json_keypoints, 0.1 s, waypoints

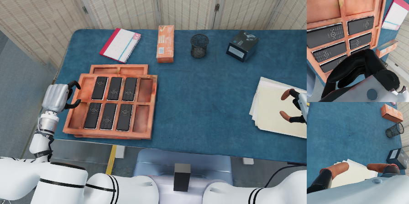R 326 -340 218, 40 54 -74, 88 -2 47, 36, tips -6 91 124, -14 125 146, -18 83 83, -33 84 73, -48 86 62. L 347 414 226, 48 -43 -77, 84 -2 54, 39, tips 10 91 122, 27 123 145, 33 80 94, 46 78 77, 62 74 66. Camera 3 2 889, 43 15 -89, 9 -99 -12
{"right": {"points": [277.8, -403.9, 306.8, 301.3, -339.3, 204.5, 351.0, -340.2, 230.8], "thumb": [-5.6, 90.6, 124.4], "index": [-14.1, 125.3, 145.7], "middle": [-18.3, 83.1, 83.3], "ring": [-33.4, 84.4, 72.6], "little": [-47.6, 85.8, 62.0]}, "left": {"points": [289.1, 465.6, 317.7, 371.6, 413.8, 241.7, 322.1, 415.0, 210.0], "thumb": [9.6, 90.7, 122.1], "index": [26.7, 123.4, 145.5], "middle": [32.6, 79.6, 93.6], "ring": [45.6, 78.4, 77.3], "little": [62.0, 74.4, 66.4]}}

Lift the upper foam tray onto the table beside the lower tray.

{"right": {"points": [286.6, -355.9, 298.8, 308.7, -290.0, 197.3, 356.7, -290.7, 221.6]}, "left": {"points": [299.1, 473.1, 308.6, 377.2, 421.7, 228.2, 327.8, 422.8, 199.7]}}
